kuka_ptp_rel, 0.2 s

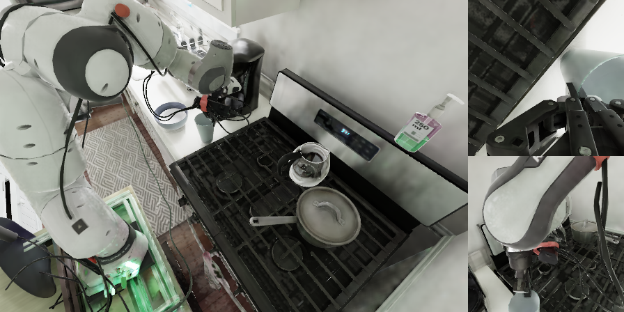R joints 15 15 9 -121 8 133 -21, 507 246 131, -10 11 -99, -63 76 14, 4. Camera 173 -386 793, 36 51 -78, 82 -57 0

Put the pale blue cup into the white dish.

PTP_REL {A1 1.18, A2 -2.60, A3 0.89, A4 2.32, A5 -0.09, A6 -4.62, A7 2.63}
GRIP(0.0)
